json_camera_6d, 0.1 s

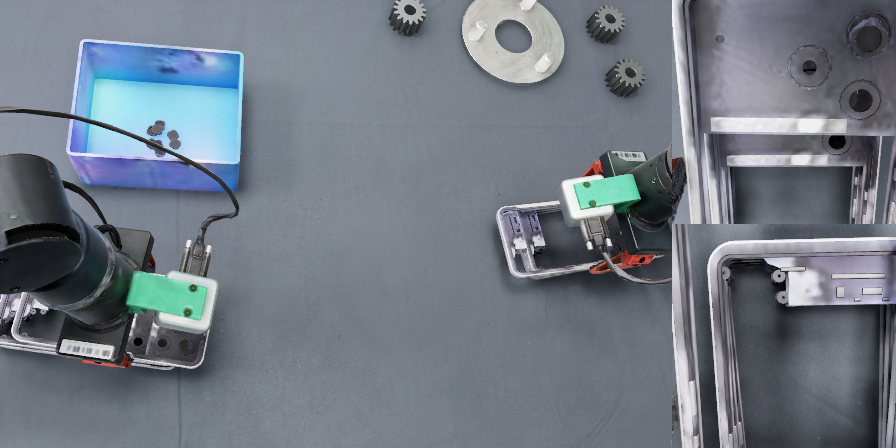R 281 6 739, -34 37 86, -14 -93 34, 80. L -186 80 617, 2 35 94, -14 93 -34, 80. Camera 696, 17 -33 -93
{"right": {"position": [0.281, 0.006, 0.739], "rotation": [-0.930, 0.005, -0.369, -0.141, -0.929, 0.342], "gripper": 0.080}, "left": {"position": [-0.186, 0.080, 0.617], "rotation": [0.990, 0.125, -0.070, -0.141, 0.928, -0.344], "gripper": 0.080}}

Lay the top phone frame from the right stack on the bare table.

{"right": {"position": [0.212, -0.010, 0.722], "rotation": [-0.927, 0.002, -0.376, -0.131, -0.939, 0.318], "gripper": 0.068}, "left": {"position": [-0.210, 0.079, 0.624], "rotation": [0.994, 0.098, -0.047, -0.109, 0.933, -0.344], "gripper": 0.068}}
